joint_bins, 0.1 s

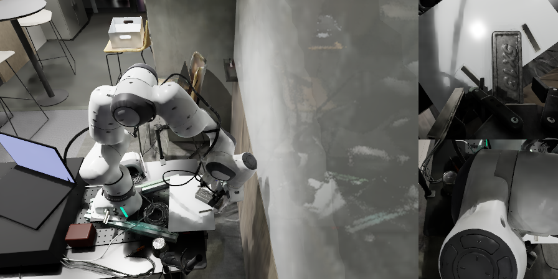R joints -15 16 9 -136 8 130 22, 403 -9 85, -35 20 -91, 55 84 -3, 78. Camera 341 -699 1103, 4 73 -69, 100 -6 0

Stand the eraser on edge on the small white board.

128 129 128 128 128 129 128 211
